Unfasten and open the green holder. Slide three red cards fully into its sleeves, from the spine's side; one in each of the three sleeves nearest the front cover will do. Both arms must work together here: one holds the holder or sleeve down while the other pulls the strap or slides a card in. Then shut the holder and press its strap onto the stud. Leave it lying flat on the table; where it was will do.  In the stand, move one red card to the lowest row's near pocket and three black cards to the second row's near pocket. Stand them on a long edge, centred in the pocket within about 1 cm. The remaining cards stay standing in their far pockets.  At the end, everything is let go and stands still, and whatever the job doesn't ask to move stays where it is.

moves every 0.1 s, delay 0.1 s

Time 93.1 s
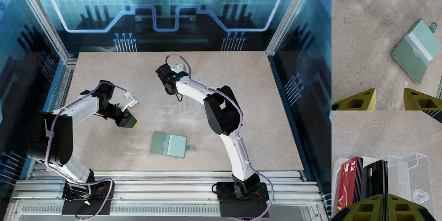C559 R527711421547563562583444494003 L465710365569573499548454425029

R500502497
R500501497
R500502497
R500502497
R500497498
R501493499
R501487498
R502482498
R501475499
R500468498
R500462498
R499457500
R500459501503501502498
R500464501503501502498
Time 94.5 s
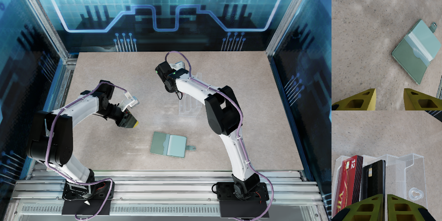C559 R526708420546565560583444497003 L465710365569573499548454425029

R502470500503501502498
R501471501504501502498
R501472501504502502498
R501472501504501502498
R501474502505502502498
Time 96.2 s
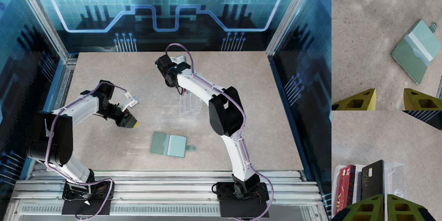C559 R526699421546564561584446494003 L465710365569573499548454425029

R500504500
R500504500
R500504500
R500504500
R500504500
R500504500
R501499494500500500498
R501494488
R502494478
R501490470
R498485464503500503498
R496483463504500503498
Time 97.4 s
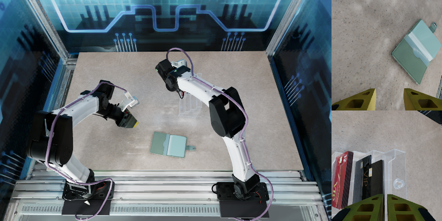C559 R528702416548565559583444495003 L465710365569573499548454425029

R497485474504500503498
R499490478504501503498
R501495479503501502498
R501496478502501502498
R498493484503500502498
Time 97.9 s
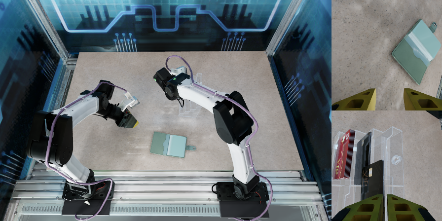C559 R527701405547565560583444495003 L465710365569573499548454425029

R498490487503500503498
R500491488503500502498
R500492487503500502498
R499493487503500502498
R499493488503500502498
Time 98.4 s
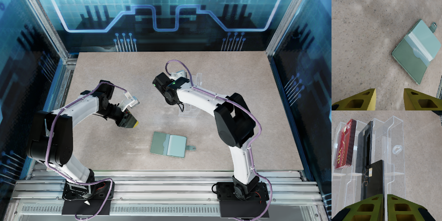C559 R527702400547565560583445495003 L465710365569573499548454425029

R499493488503500502498
R500492490503500503498
R500491493503500503498
R499490496503500503498
R499491497503500502498
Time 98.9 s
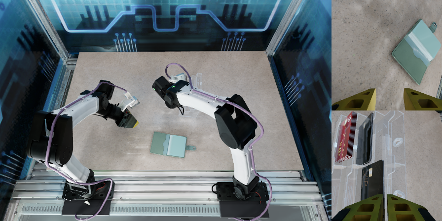C559 R527702397547565560583445495003 L465710365569573499548454425029

R499491497503500502498
R499491497503500502498
R499492497502500502498
R499495499
hold
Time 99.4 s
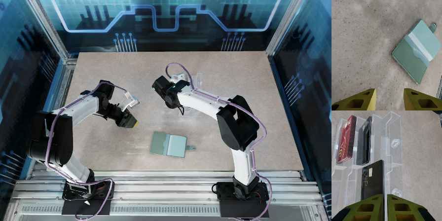C559 R527700397546565561584446494003 L465710365569573499548454425029

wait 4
R499505500
R498509499
R498513499
R498516500
R497517502
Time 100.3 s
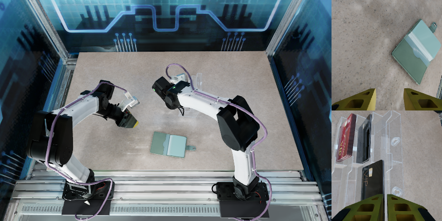C559 R527701396546565561584446494003 L465710365569573499548454425029

R497519503
R496520503
R496521503
R496521503
R497523503
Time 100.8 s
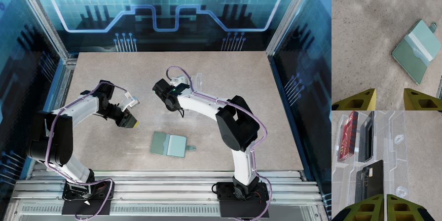C559 R526703396545564562585447493002 L465710365569573499548454425029

R497525502
R497527502
R498524502
R498521502
R498518502
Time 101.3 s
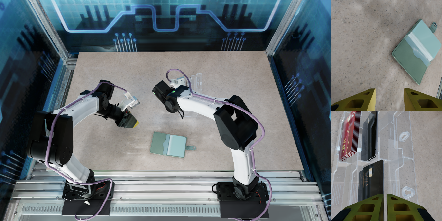C559 R526706396545564562585448493002 L465710365569573499548454425029

R498517502
R499517501
R499517501498500498498
R499514501
R499509500
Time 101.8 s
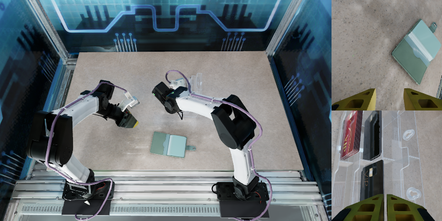C559 R526709396545564562584447493002 L465710365569573499548454425029

R499503500
hold
hold
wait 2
R501500500500500500515
R500500500500500500515
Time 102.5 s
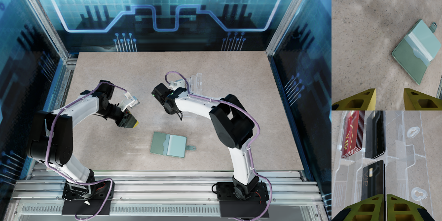C559 R526711396546565561584447493003 L465710365569573499548454425029

R500500500500500500511
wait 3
R499495500
R498491500
R497487500500500500506
R496482501500500500506
R497483502
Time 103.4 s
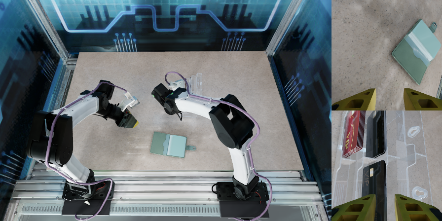C559 R525710396545565562584447494019 L465710365569573499548454425029

R499485501
R500490500
R501491499
R500491500
R500490500
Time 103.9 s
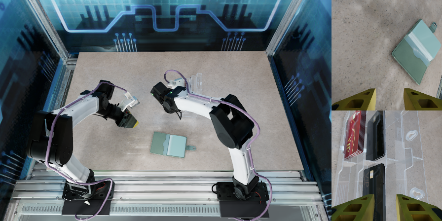C559 R525709397545565562584447493021 L465710365569573499548454425029

R500492500
R500494500
R500496499
R500497500
R500497500
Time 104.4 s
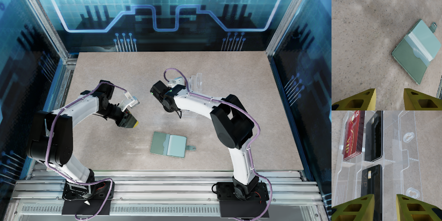C559 R525707397546565561584446494021 L465710365569573499548454425029

R500498501
R500498501
R500498501
R500498501
R500498501
R500498501
R500498501
R500498501
R500498501
R500498501
R500498501
R500498501
hold
R500498501
R496498513
R493499526501500502500
R489501536
R492513539497500500500
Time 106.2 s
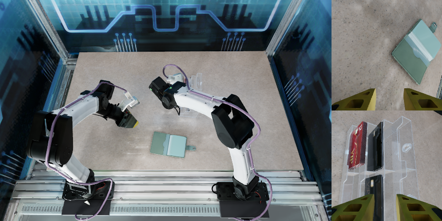C559 R523703399544564563586449492021 L465710365569573499548454425029

R494529538493500498505
R495534534492499497505
R496533521492498497500
R498534516491498497500
R498535514492498498500
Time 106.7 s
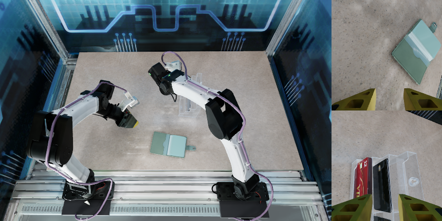C559 R520701416544562565587452488025 L465710365569573499548454425029

R498537516492498498500
R500537509491498498500
R500538505492498498500
R500537502493498499500
R499537501493498499500
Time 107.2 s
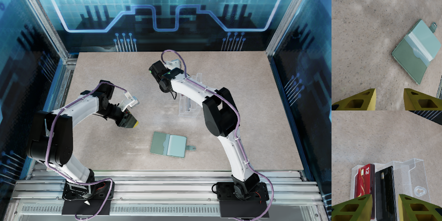C559 R520704420544563564586450489025 L465710365569573499548454425029

R500540501493498499500
R500541500493498499500
R501544499493499499500
R501546499493499499500
R501545499493499499500
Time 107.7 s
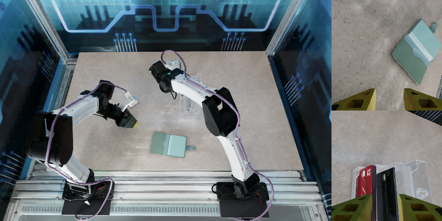C559 R520705421544562565586451489025 L465710365569573499548454425029

R501543498492499499500
R501540498492499499500
R501538498493499499500
R501537498493499499500
R501537498493499499500
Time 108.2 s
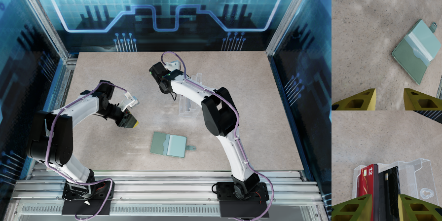C559 R520707421544563564586451489025 L465710365569573499548454425029

R502534497493499498500
R501522497495499499500
R499508499
R498498501
R499496501
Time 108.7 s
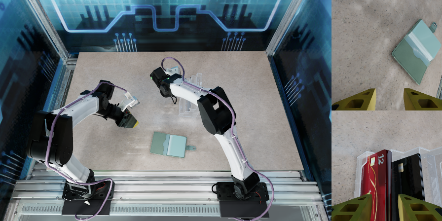C559 R520717420544566560586449494025 L465710365569573499548454425029

R500496501
R500496500
R500496500
R500496500
R500496500
R500497500
R500497500
R500497500
R500497500
R500497500
R500497500
R500497500
R500497500
R500497500
R500497500
R500497500501500500493
R500497500501500500493
R500497500
R500497500
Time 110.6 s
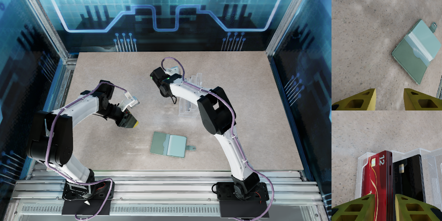C559 R520717420544566560586449494019 L465710365569573499548454425029

R500497500
R500497500
R500497500501500500492
R501497501501500500492
R501497501
R500497501
R500497501
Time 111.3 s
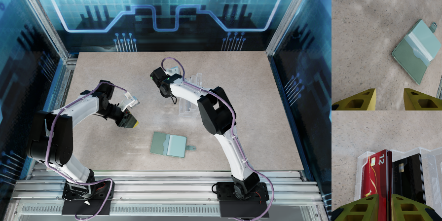C559 R520717420544566561586449494011 L465710365569573499548454425029

hold
R500502501
R500505500
R500508500
R500510500
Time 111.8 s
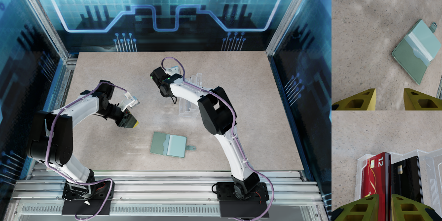C559 R520717420544566561586449493011 L465710365569573499548454425029

R500508500
R500507500
R500507500
R500507499
R500507499
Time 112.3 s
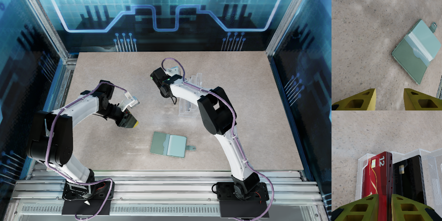C559 R520717420543566562586450493011 L465710365569573499548454425029

R501507499
R501507499
R501506499
R500506499
R500505500
R500505500
R500505500
R500505499
R500505500
R500505500
R500505500
R500504500
R500504500
R500504500
R499504499
R499503499
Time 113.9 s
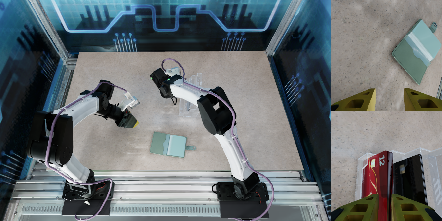C559 R520718420544565562586449492011 L465710365569573499548454425029

R499503499
R499503499
R499503499
R499503499
R499503499
R499503499
R499503499
R499503499
R499502499498500501488
R499502498498500501488
R499504498
R500504497
